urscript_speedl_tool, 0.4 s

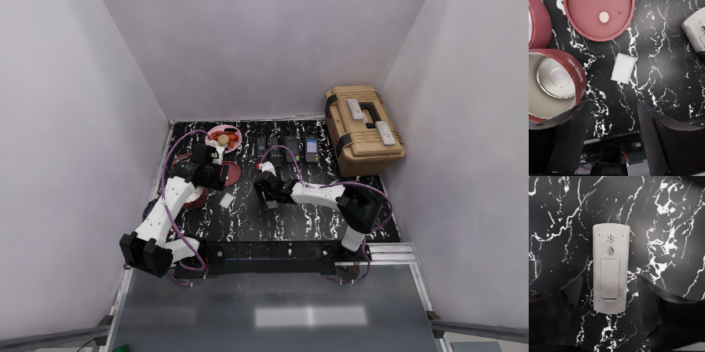R 15 902 436, -27 78 56, 90 0 44, 68. L -199 772 417, 12 87 48, 97 1 -26, 60. Camera 952, 0 86 50, 100 0 0

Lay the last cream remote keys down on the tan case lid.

speedl(in_tool([0.001, 0.001, 0.001, 0.00, 0.00, 0.00]), a=5) # right
rq_move(66) # right
speedl(in_tool([0.000, 0.000, 0.000, 0.00, 0.00, 0.00]), a=5) # left
rq_move(88) # left
